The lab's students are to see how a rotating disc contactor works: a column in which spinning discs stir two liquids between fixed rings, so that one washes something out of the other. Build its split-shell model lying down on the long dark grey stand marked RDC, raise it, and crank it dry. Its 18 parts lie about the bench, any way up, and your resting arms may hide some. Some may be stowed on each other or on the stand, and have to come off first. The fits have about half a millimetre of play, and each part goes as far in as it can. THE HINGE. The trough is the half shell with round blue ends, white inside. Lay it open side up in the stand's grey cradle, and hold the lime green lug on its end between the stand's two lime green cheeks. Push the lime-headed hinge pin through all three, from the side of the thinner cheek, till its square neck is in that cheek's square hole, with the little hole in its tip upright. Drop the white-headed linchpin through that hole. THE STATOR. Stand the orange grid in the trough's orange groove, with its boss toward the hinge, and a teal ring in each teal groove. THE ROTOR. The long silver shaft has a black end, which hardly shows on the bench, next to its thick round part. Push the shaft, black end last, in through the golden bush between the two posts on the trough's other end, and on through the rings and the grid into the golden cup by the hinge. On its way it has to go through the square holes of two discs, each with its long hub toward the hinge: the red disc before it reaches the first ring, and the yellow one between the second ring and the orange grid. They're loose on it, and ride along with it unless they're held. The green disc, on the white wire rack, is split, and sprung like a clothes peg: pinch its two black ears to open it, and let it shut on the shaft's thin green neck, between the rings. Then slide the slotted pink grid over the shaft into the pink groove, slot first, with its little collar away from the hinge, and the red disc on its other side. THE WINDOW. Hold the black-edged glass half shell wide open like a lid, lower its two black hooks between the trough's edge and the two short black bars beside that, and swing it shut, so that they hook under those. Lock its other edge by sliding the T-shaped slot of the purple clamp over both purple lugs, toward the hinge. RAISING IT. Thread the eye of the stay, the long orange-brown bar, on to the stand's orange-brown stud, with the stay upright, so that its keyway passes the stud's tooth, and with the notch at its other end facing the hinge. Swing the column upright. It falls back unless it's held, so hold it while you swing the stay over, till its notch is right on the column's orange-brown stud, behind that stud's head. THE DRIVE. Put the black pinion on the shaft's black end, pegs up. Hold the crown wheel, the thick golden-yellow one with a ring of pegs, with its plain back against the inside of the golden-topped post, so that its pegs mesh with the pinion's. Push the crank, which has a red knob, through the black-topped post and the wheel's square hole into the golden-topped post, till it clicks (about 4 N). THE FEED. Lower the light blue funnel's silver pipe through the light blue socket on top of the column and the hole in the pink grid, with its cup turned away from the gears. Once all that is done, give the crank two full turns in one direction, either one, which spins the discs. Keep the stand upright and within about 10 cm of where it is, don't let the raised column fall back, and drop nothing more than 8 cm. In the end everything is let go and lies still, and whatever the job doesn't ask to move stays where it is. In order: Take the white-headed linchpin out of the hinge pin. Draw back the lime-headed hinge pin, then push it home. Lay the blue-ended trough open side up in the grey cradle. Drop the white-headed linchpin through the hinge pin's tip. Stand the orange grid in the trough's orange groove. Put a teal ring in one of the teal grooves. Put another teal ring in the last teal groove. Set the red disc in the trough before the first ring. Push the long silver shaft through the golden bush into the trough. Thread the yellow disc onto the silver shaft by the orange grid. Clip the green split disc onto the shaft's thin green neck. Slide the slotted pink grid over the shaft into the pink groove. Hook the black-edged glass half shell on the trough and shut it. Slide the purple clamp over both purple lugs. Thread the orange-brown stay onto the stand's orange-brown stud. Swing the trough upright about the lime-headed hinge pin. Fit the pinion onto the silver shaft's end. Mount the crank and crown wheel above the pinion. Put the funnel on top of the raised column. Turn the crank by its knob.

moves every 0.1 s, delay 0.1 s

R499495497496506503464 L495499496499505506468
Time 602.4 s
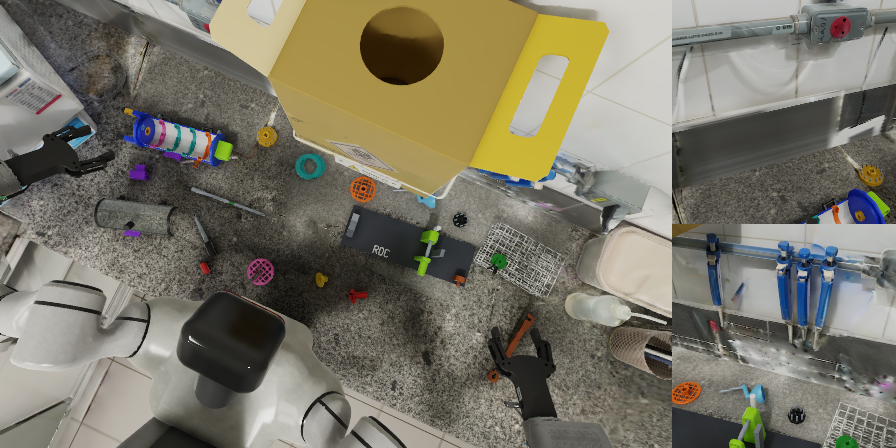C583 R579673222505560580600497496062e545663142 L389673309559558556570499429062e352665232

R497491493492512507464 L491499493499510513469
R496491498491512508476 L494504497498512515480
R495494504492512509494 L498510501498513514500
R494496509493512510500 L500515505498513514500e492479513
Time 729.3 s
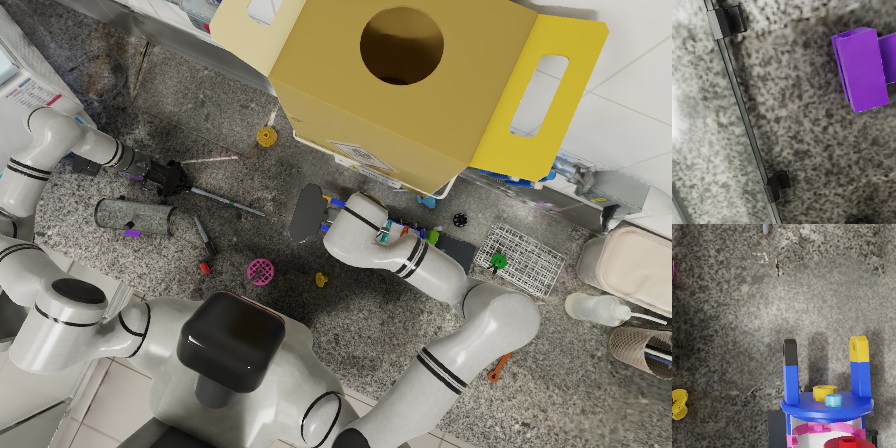C583 R510708275503599513533487594015e551630236 L408733300534593488534500594006e357659263

R498519499 L499485500
R497521499 L499481500
R497520499 L509476501501500500494
R497517500 L519473501503500499494
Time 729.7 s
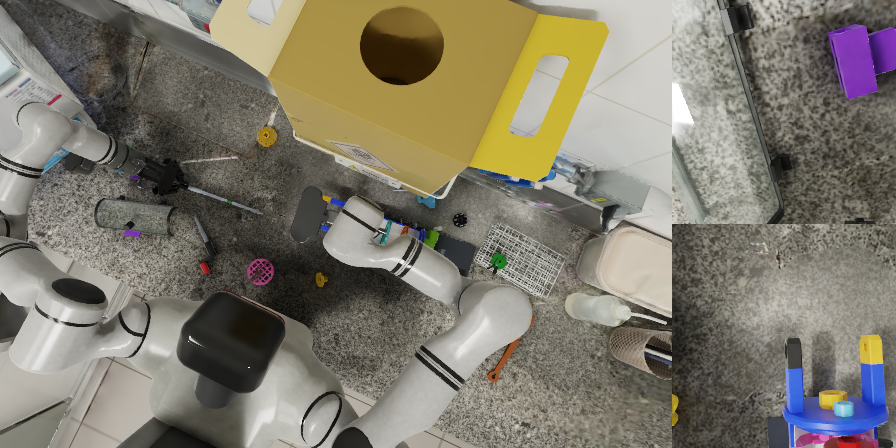C583 R510716275504599513533487594015e551634237 L409727299534593488534500594006e356657264

R498511500 L516480501503501499494
R499508500 L520491500502501499494
R499508500 L530495500503500499494
R499507499 L529496500503500498494
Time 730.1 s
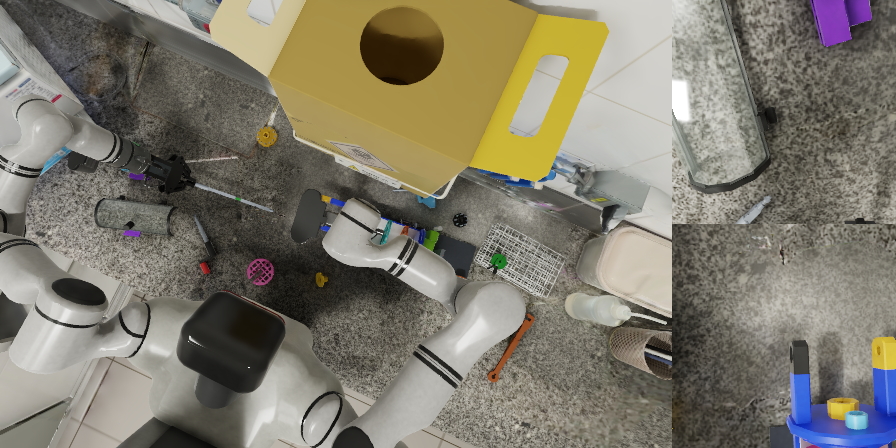C583 R510720276504599513532487594015e551637237 L417720300535593491533496594006e357655266

R499503499 L528498499503501499494
L532500499503500499494
L530499500502501498494
L529501499502501498494
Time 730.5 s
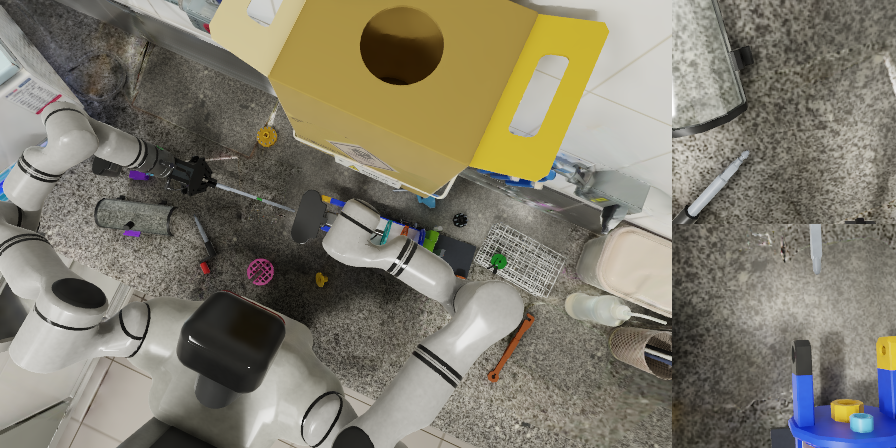C583 R510722275504599512532487594015e551638237 L429720299537593495533492594006e361658270

L530501498
L529501497502501499494
L517500499
L513500498502500499494
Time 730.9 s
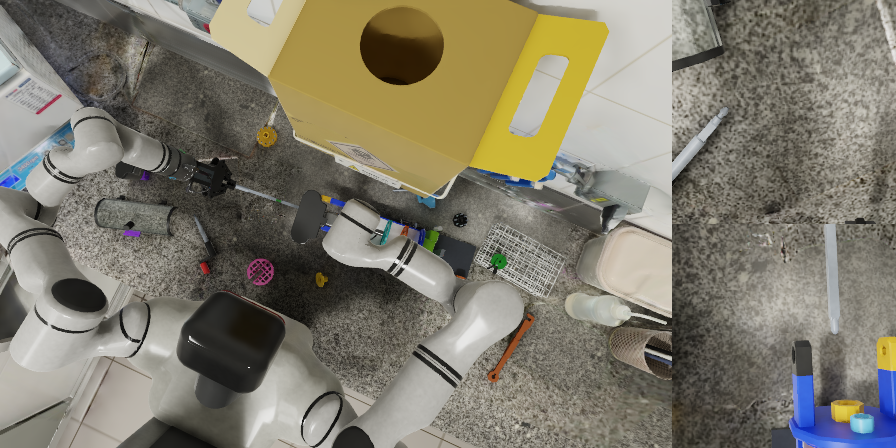C583 R510722275504599512533487594015e551638237 L440720298538592497533490594006e366660274

L514500498e509508503
L515500497
L512500497
L509500497
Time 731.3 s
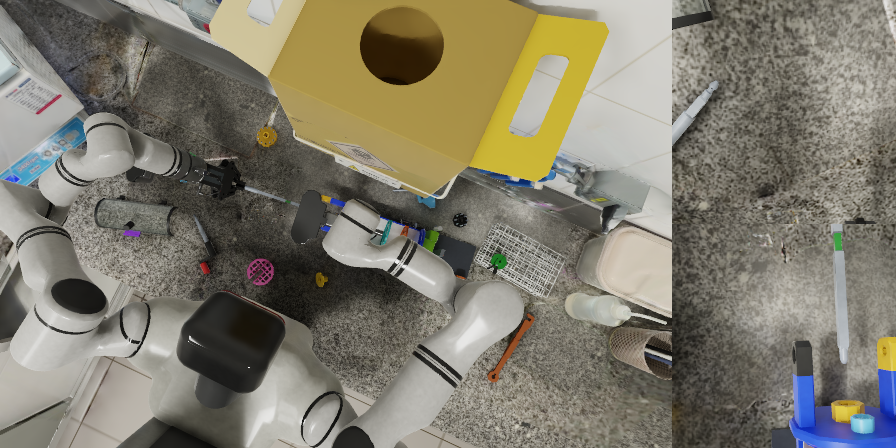C583 R510722275503599512533487594015e551638237 L445720298539592498532488594006e370663276

L507500498501501499494
L506500499
L505500499
L506500499
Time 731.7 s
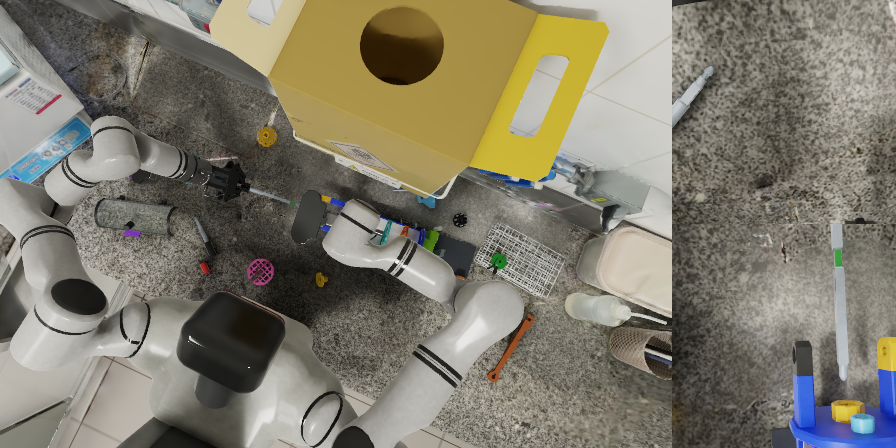C583 R510722275503599512533487594015e551638237 L447721297539592499533487594006e371663277

L506500499
L505500499
L503499499
hold
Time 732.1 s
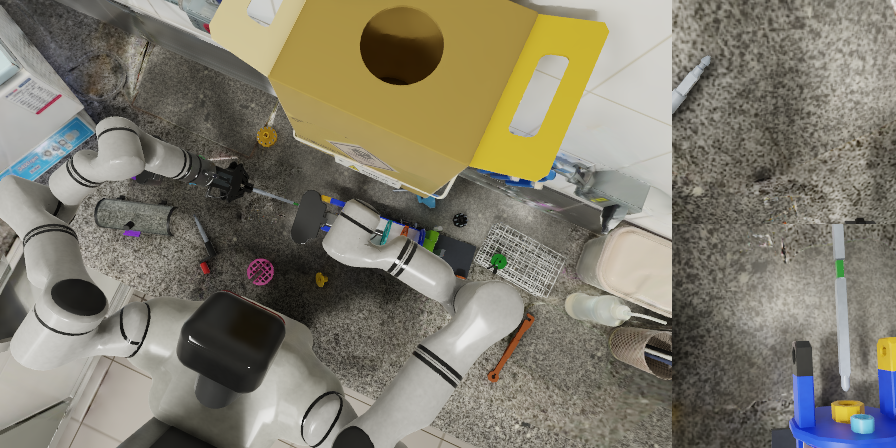C583 R510722275503599512533487594015e551638237 L449721297539592499533487594006e372664278

hold
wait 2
L502500499
L504500499
L506500498
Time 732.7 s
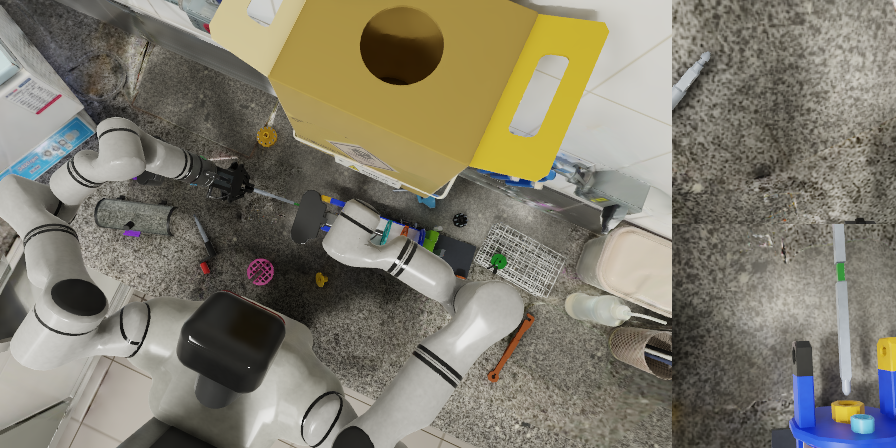C583 R509722275503599512533487594015e551638237 L450720296539592499533487594006e373664278

L506500498
L507500497
L508500497
L508500497
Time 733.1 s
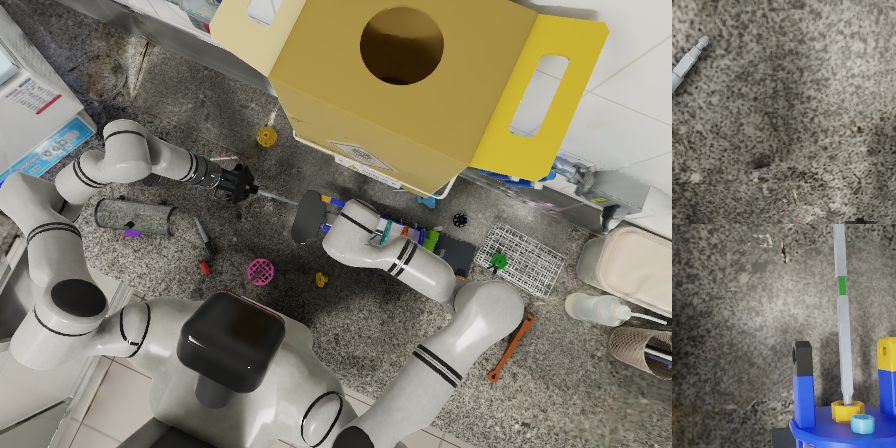C583 R509722275503599512533487594015e551638237 L453720295539592499533487594006e375664279

L508500497
L508500497
L509500497
L508501497
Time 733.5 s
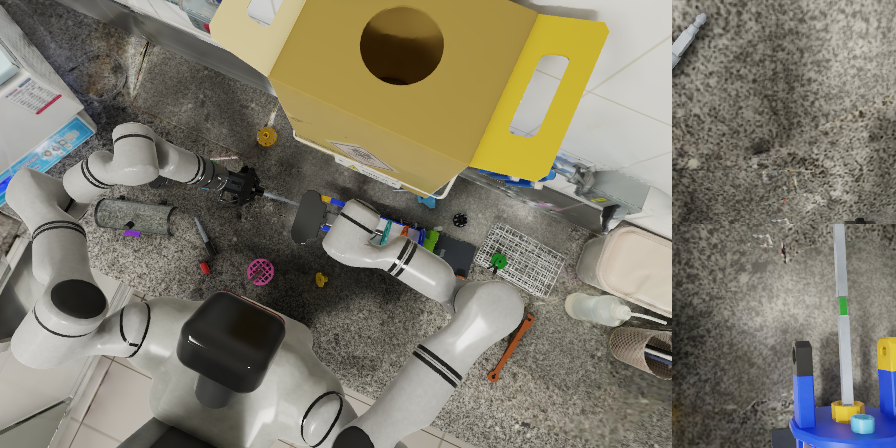C583 R509722275503599512533487594015e551638237 L456720294539592499533487594006e377665280

L508500497
L508500497
L509500497
L508500497
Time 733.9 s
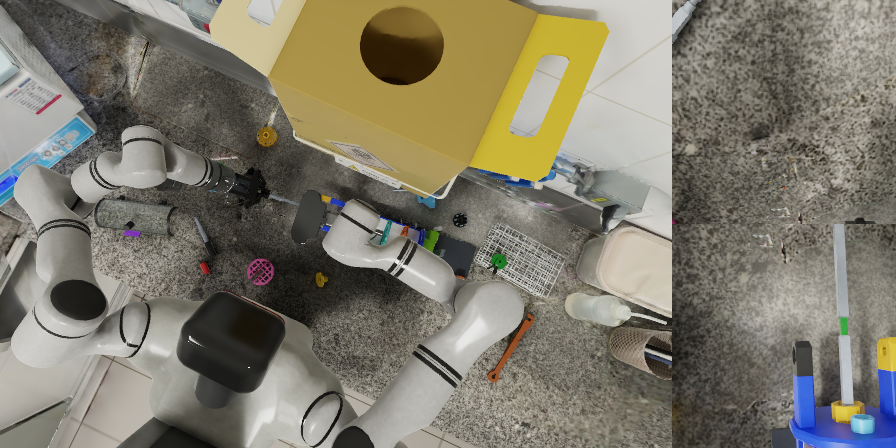C583 R509722275503599512533487594015e551638237 L459720293539592499533487594006e380665282

L506500498
L505500499
L505500498
L505500498
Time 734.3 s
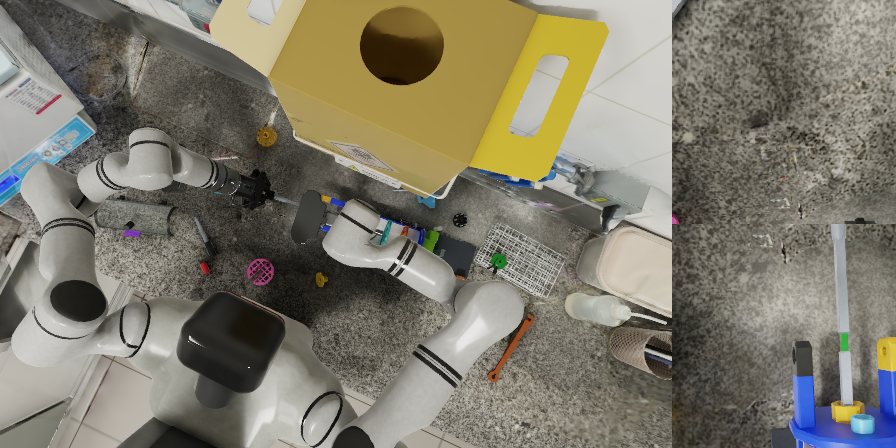C583 R509722275503599512533487594015e551638237 L462720292539592499533487594006e382666283

L505500498
L504500499
hold
hold
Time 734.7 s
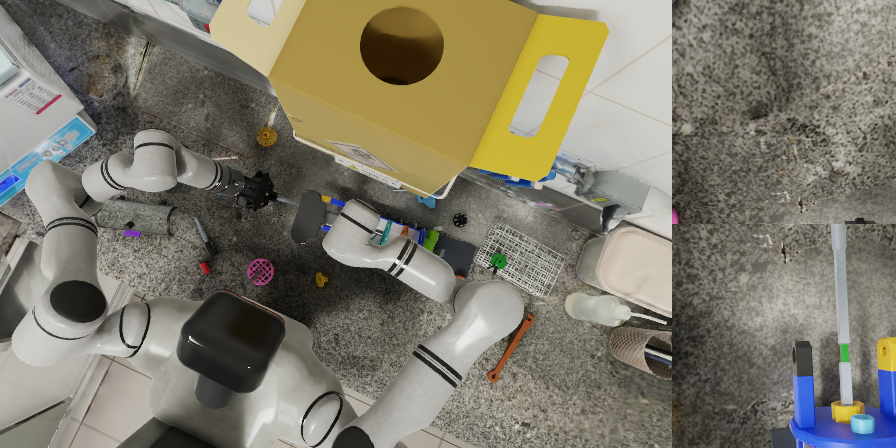C583 R509722275503599512533487594015e551638237 L463720292539592499533487593006e384666283

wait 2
R501500500501500500514 L506500498
R501500500501500500507 L512500496
R501500501500500499505 L515500495
L515500495
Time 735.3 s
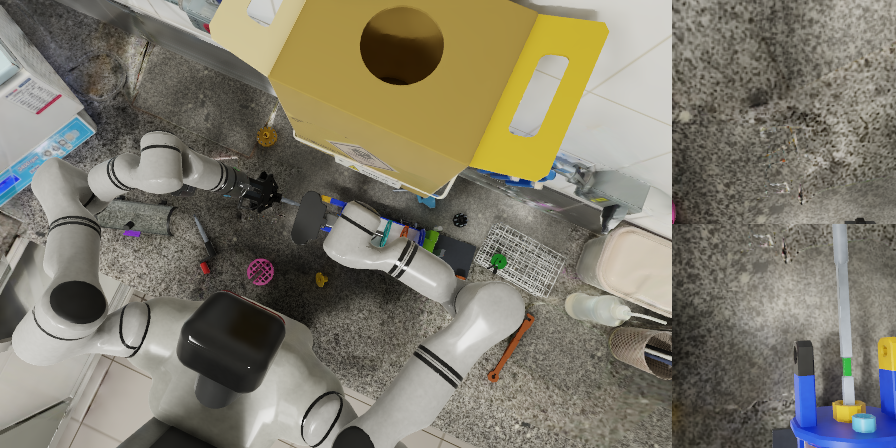C583 R510722275503599513533487594022e551638236 L467720291539592499533487594006e387666284

L515500495
L515500495
L515500495
L515500495
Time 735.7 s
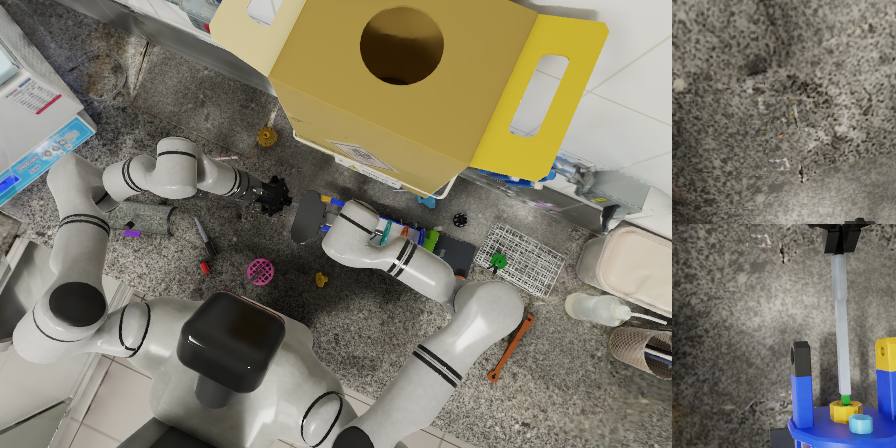C583 R510721276504599513533486594022e551638237 L473721288539592499533488594006e393667286

L514500495
L512500496
L509500497
L505500498
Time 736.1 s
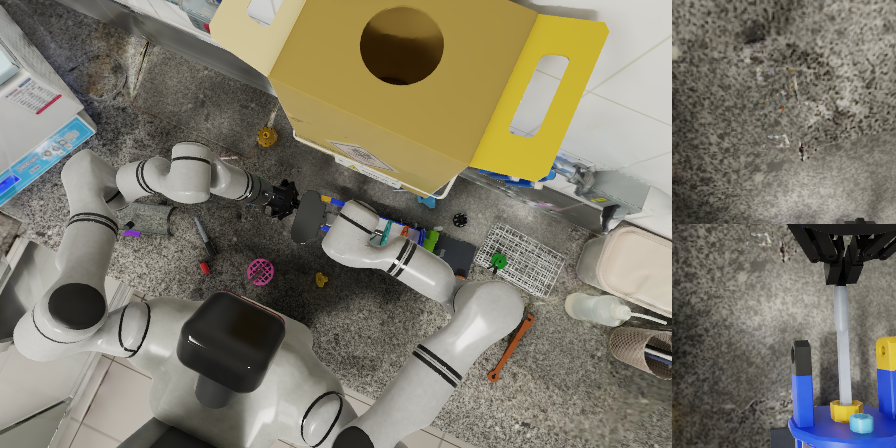C583 R510722276504599513533486594022e551638237 L478721287539592498533487594006e398667287

L504500498
L505500499
L505500499500500499494e505505497
L505500498e505506497
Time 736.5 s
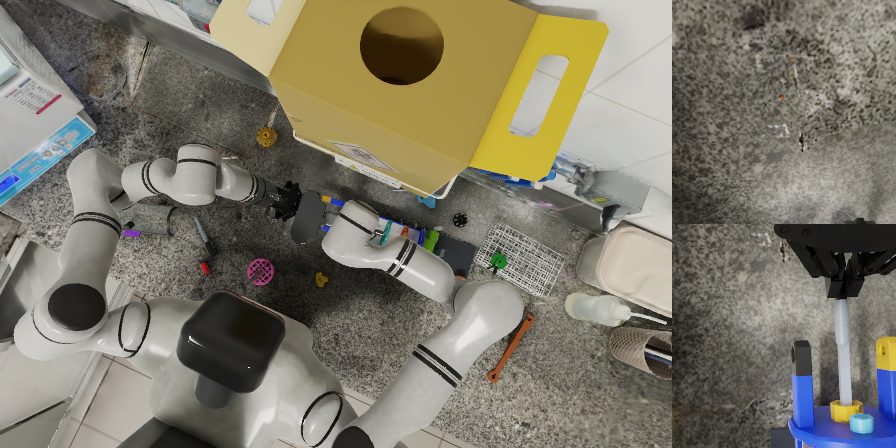C583 R510722276504599513533486594022e551638237 L480720286540592499533487594006e400667287

L504500497
L505500498
L504500499
R498500501 L503499499
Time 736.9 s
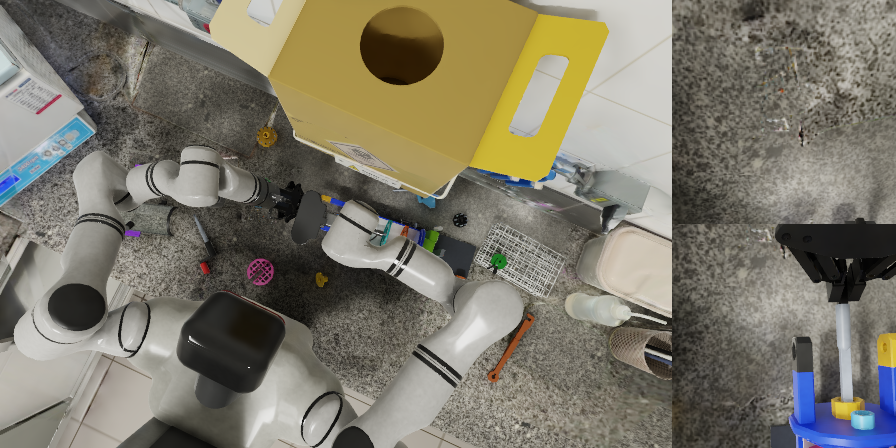C583 R510722275505599513532487594022e551638237 L481721286540592499533487594006e401668287

R498500500 L502499499
R498500500 L502499499
R498500501 L502499499
hold
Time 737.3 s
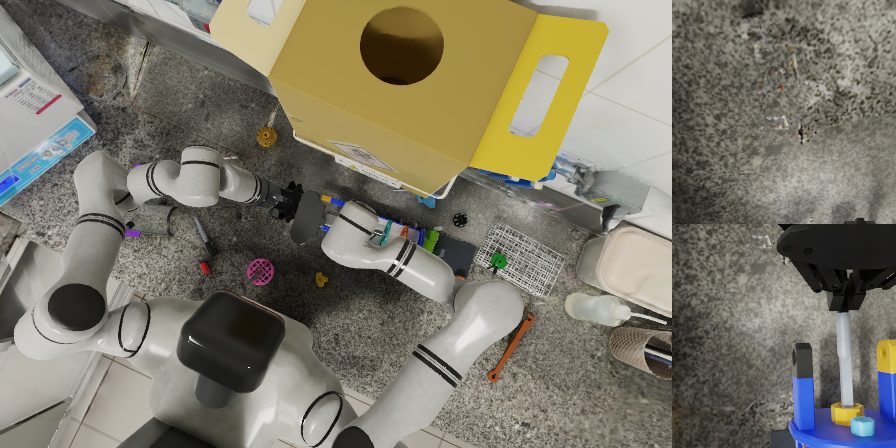C583 R509722276504599513532486594022e551638237 L482721285540592499533487594006e401668287

R502500499
hold
hold
hold
